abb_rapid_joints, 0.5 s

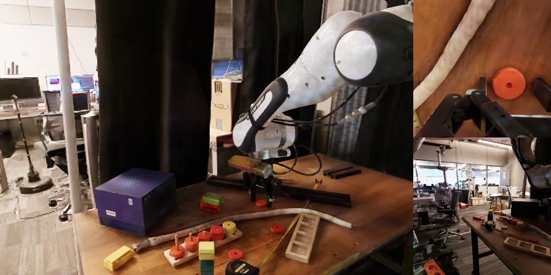R joints -4 32 -18 -104 12 135 61, 611 -225 11, -1 0 -100, 100 1 -1, 56. Camera 121 479 461, 71 -66 -25, -69 -73 -3
MoveAbsJ [-3.8,32.3,-17.9,-104.0,11.8,134.9,61.1], vmax, fine, tool0;
g_MoveTo 55.7;

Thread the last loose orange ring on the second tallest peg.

MoveAbsJ [-3.7,31.6,-17.9,-104.6,11.8,134.9,61.1], vmax, fine, tool0;
g_MoveTo 55.2;
